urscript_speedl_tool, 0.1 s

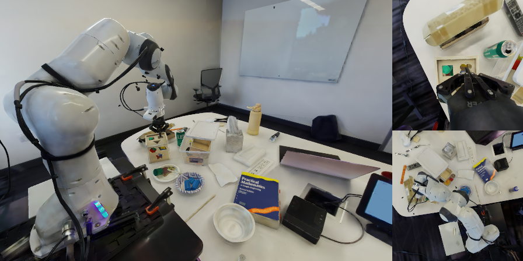R -251 480 932, -7 97 24, 96 0 27, 0. Camera 631, -1 44 90, 100 2 0

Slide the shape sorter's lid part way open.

speedl(in_tool([0.000, 0.000, 0.000, 0.00, 0.00, 0.00]), a=5)
rq_move(255)
